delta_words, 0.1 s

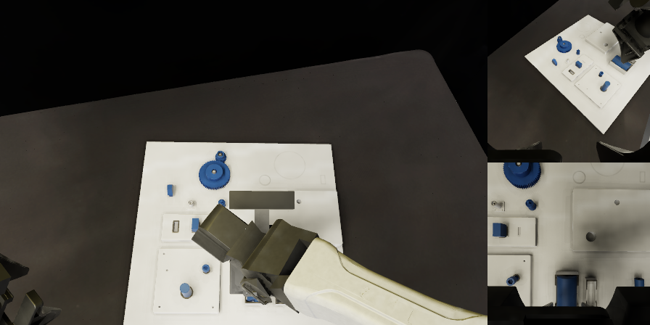R 41 681 132, 1 94 34, 100 -1 0, 39. L -264 575 95, 51 69 52, 72 0 -70, 74. Camera 744, 2 89 46, 100 -3 0

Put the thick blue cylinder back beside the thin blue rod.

R left 1 down 4 away 2 tipaway 0 open 1 L right 0 tipaway 0
